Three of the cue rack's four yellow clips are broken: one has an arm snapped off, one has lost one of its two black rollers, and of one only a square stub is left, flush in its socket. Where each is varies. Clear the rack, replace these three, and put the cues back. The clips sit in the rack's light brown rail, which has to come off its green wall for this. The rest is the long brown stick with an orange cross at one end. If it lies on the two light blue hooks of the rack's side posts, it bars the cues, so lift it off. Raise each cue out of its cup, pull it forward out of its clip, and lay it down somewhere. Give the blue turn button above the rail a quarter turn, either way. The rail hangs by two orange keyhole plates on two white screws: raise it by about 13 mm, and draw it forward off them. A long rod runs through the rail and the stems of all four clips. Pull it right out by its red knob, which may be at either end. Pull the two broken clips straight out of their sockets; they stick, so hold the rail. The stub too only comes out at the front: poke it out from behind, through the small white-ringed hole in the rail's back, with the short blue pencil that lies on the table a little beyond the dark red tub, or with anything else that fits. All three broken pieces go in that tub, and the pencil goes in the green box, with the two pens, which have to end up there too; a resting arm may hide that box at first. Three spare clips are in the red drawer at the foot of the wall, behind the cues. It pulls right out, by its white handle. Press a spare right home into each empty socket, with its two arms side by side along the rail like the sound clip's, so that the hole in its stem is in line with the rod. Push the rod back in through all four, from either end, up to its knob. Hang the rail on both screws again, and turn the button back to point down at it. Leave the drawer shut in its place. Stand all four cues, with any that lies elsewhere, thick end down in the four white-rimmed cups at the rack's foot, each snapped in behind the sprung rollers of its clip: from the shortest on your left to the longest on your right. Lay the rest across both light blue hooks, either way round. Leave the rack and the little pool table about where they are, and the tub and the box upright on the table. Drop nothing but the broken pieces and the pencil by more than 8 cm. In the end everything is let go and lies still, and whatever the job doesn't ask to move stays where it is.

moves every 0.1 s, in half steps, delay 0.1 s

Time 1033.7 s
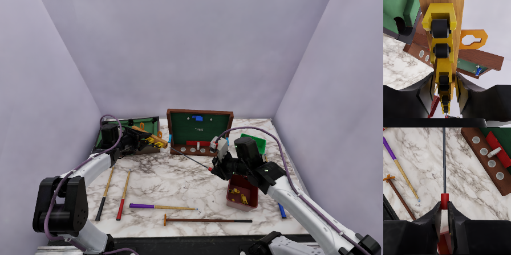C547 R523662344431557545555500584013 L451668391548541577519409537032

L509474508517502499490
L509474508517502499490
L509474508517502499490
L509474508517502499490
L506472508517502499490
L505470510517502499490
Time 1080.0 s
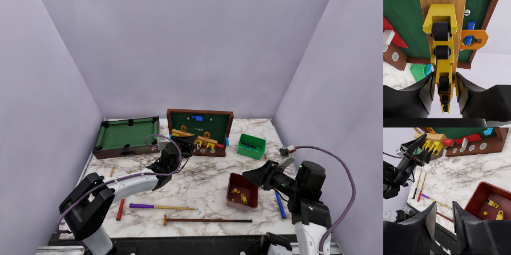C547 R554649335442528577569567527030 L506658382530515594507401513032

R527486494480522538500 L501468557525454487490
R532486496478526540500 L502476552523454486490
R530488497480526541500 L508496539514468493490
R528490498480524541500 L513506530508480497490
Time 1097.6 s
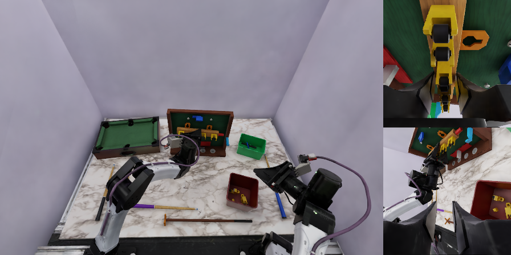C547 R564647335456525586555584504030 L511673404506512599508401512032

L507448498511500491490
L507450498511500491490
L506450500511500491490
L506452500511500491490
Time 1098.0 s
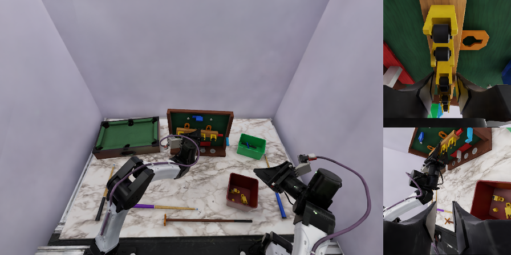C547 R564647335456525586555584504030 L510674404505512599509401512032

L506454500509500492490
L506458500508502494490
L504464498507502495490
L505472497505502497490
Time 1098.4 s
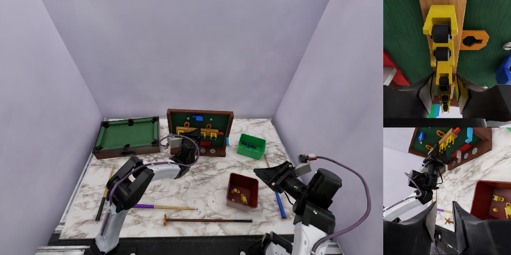C547 R564647335456525586555584504030 L510671405504510599506401509032

L504482498
L504496498
L504508498
L504512498
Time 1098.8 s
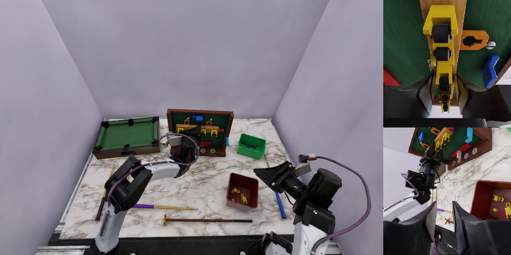C547 R564647335456525586555584504030 L511667405504507600504400506032

L503512497
L501512498
L501512498
L500512500
L500510500
L504492493507500492490
L508472485516502482490
L511472478520504480490
L512476474520504480490
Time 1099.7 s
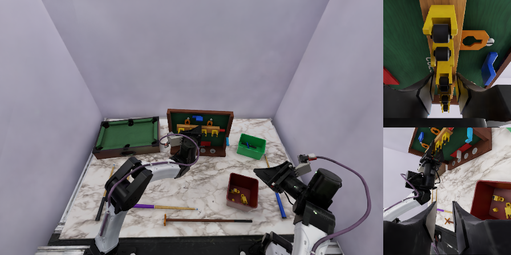C547 R564647335456525586555584504030 L512665404506504600502400504032

L507502483508504491490
L504530493495502503490
L497542500489500509490
L495538503489500509490
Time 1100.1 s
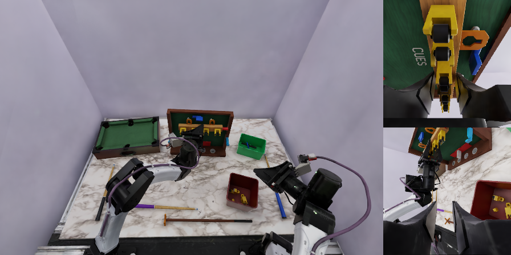C547 R564647335456525586555584504030 L514661401508498600496400498032

L493532508489500509490
L492522509491500508490
L492514512492500506490
L492500512496500502490
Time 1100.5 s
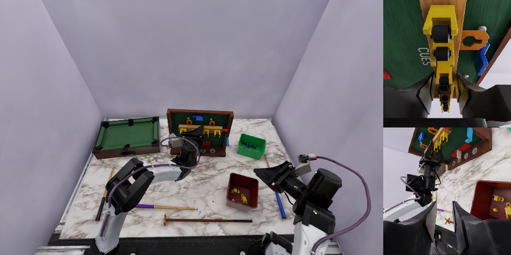C547 R564647335456525586555584504030 L514664401508501600499400501032

L491486513498498499490
L491480513
L491482513
L489486512
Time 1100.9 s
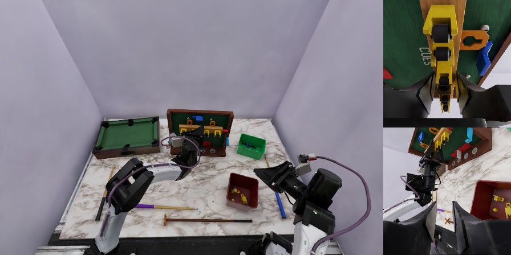C547 R564647335456525586555584504030 L515664402508502600500400502032

L488490511
L488488511
L488488511
L489490509
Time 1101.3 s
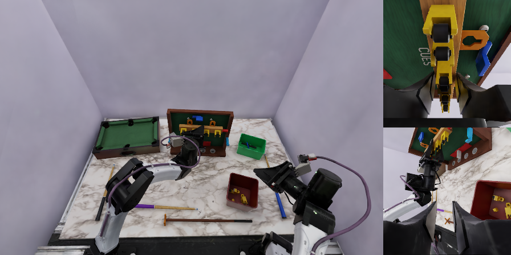C547 R564647335456525586555584504030 L515663402509502600500400502032

L491490508
L495492503
hold
L503500497
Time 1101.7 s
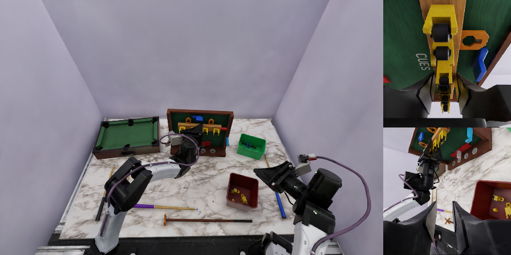C547 R564647335456525586555584504030 L513662404508502600500400502032

L503502497
L503502497
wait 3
L496506502
L495510503
L495510503
L499508502
L499510502
L499508502
L499508502
L499508502
L499510502
L499508502
L499508502
L500510500
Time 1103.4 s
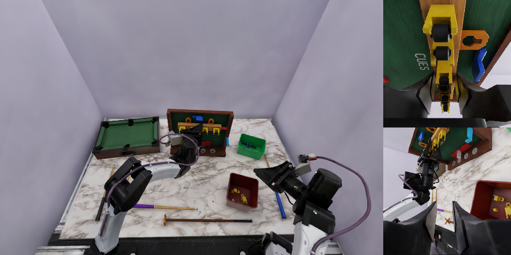C547 R564647335456525586555584504030 L513662404507502600499400502032

L500510500
L500512500
L500514500
L500514500
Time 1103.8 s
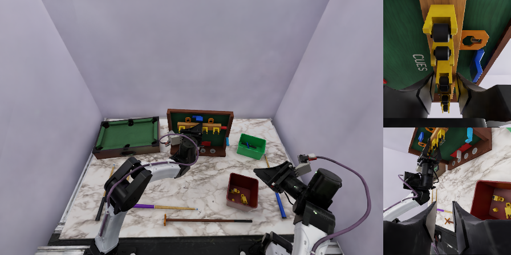C547 R564647335456525586555584504030 L513661404507501600498400501032

L500514500
L500514500
L500514500
L500514500
L500512500
L502510501
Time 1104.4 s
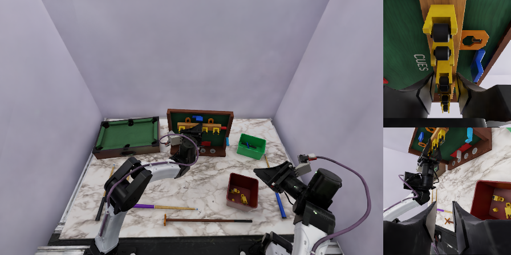C547 R564647335456525586555584504030 L512662404507501600499400501032

L502508501
L502508501
L502506501
L502506501
hold
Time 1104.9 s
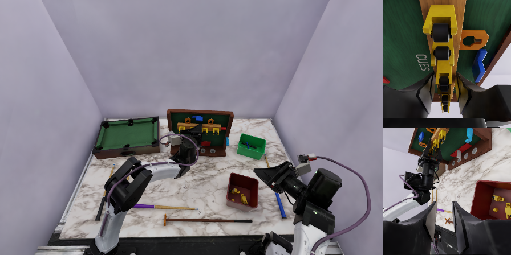C547 R564647335456525586555584504030 L513662404507501600499400501032

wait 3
L500494500
L502492501
L502488501501500498490
L503484503
L502480504504500498490
L503478505
L503474505
L505472507504500495490
L505468507507500495490
L506464508507500495490
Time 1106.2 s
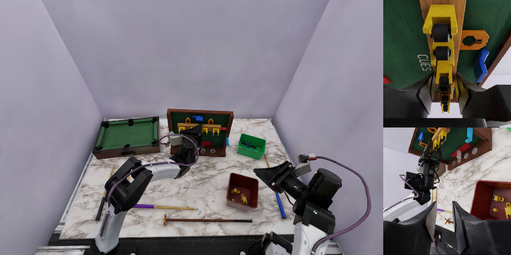C547 R564647335456525586555584504030 L512663404507502600499400502032

L505466507507500495490
L505468507507500495490
L503472505504500495490
L503472505504500495490
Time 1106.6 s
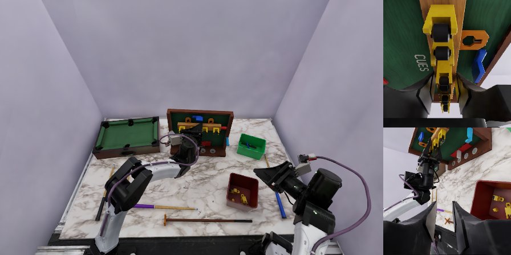C547 R564647335456525586555584504030 L513662404507501600499400501032

L503472505504500495490
L505472504505500497490
L505476504
L503482503
L503482503
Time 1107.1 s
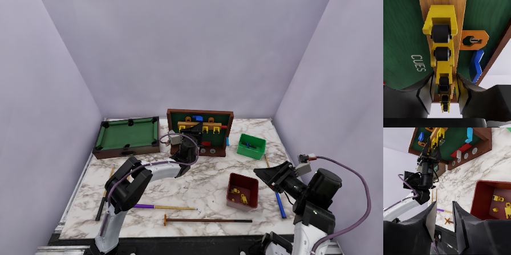C547 R564647335456525586555584504030 L513661404507500600498400500032

L502484504
L500492503
hold
hold
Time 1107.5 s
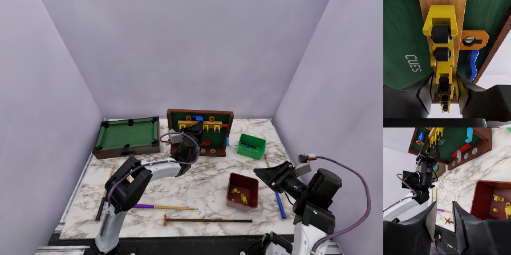C547 R564647335456525586555584504030 L513659405507499600497400499032

L500498503
L499500504
L500500506
L500502506
L502504504500500500490
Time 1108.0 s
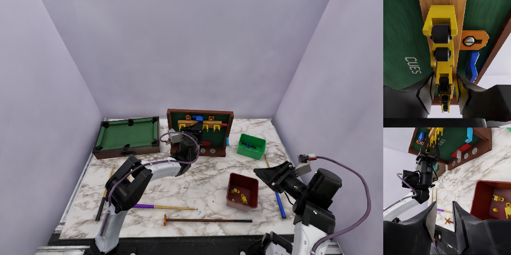C547 R564647335456525586555584504030 L513659406507499600497400499032

L502508504
L503510503
L500510503
L500510503
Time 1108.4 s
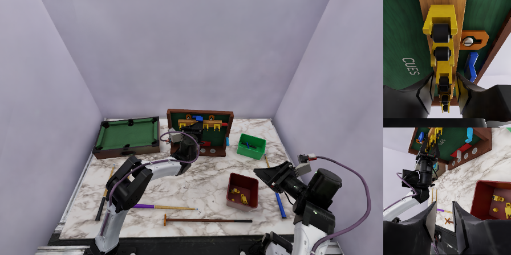C547 R564647335456525586555584504030 L513658406507498600497400498032

L500510503
L500510503
L500510503
L500510503
L502510501
L500512503
L500516503
L500514503
L500514503498498499490
L502514501498498499514
L500516503500498500507
L500518500501500498509
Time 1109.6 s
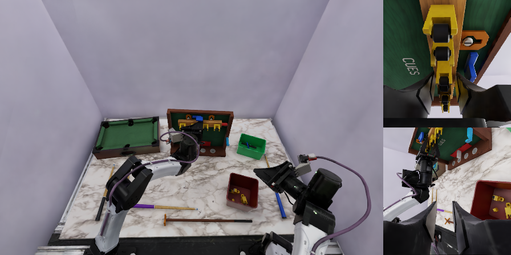C547 R564647335456525586555584504030 L514658406507498600497400498037

L498524496501500498500
L497526495
L497532495497500500500
L495538493495500503500
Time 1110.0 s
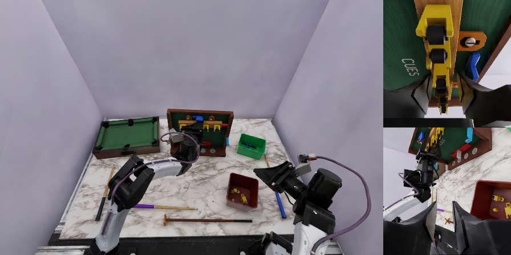C547 R564647335456525586555584504030 L514658407507496600495400496041

L497542492493500505500
L497540492493498505500
L495540493493498505500
L497540492493500505500
